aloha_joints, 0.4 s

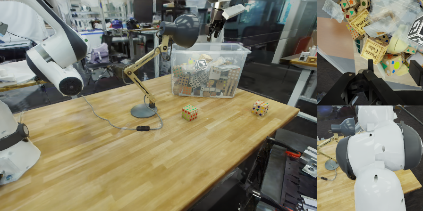R joints -21 32 -21 -82 7 133 -28, 624 -493 338, 21 -29 -93, 27 94 -23, 58. Camera 241 478 452, 56 -66 -50, -77 -63 -2
[-0.364, 0.567, -0.363, -1.424, 0.127, 2.314, -0.489, 0.66]

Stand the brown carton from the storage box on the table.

[-0.450, 0.607, -0.307, -1.400, 0.257, 2.346, -0.512, 1.00]
